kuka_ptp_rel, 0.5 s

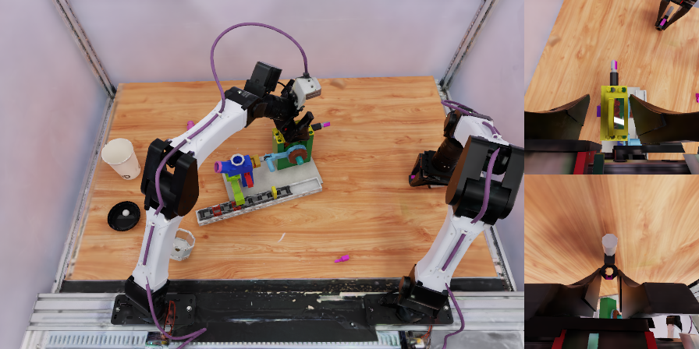R joints -20 115 82 -58 -1 83, 349 -394 35, -3 3 -100, -97 22 3, 29. L joints -32 128 116 -30 32 27, 454 -68 160, 25 -78 -58, -95 -30 0, 80. Camera -179 3 955, 51 4 -86, 1 -100 -4

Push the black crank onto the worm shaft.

R: PTP_REL {A1 2.77, A2 0.67, A3 5.58, A4 1.98, A5 -8.78, A6 -3.57}
R: GRIP(0.0)
L: PTP_REL {A1 0.18, A2 -0.46, A3 0.55, A4 -0.84, A5 0.03, A6 0.17}
L: GRIP(80.3)
